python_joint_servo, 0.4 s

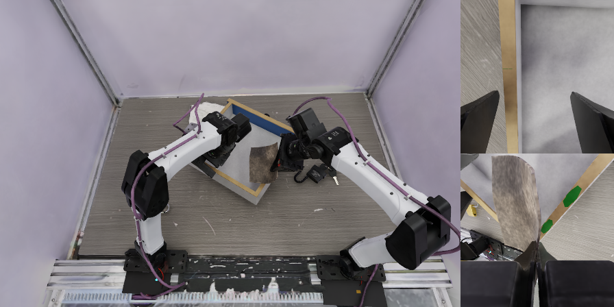R joints 33 82 74 -49 -13 41, 252 -70 193, 32 48 -82, 1 -86 -50, 2. L joints -40 108 94 -79 -30 -101, 303 125 129, 28 41 -87, 86 -50 4, 86. Camera -167 8 939, 53 7 -85, 4 -100 -5
right.servo_j([0.571, 1.428, 1.289, -0.856, -0.221, 0.724])
right.gripper.move(0.002)
left.servo_j([-0.697, 1.883, 1.640, -1.381, -0.524, -1.766])
left.gripper.move(0.086)

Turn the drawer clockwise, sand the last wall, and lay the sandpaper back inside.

right.gripper.move(0.000)
left.servo_j([-0.706, 1.884, 1.623, -1.424, -0.548, -1.761])
left.gripper.move(0.087)
